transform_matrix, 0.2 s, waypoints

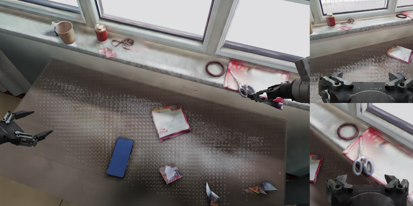R 646 -230 229, 40 34 -85, 65 -76 0, 89. L 298 445 250, 75 -31 -59, -38 -92 1, 103. Camera 123 1 916, 46 15 -87, 31 -95 0
right matrix: 0.649 0.645 0.404 0.646 0.548 -0.764 0.341 -0.230 0.528 0.000 -0.849 0.229; gripper: 0.089
left matrix: 0.543 -0.383 0.747 0.298 -0.219 -0.924 -0.315 0.445 0.810 0.008 -0.586 0.250; gripper: 0.103

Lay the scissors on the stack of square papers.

right matrix: 0.648 0.646 0.403 0.658 0.549 -0.763 0.340 -0.215 0.528 0.001 -0.849 0.213; gripper: 0.088
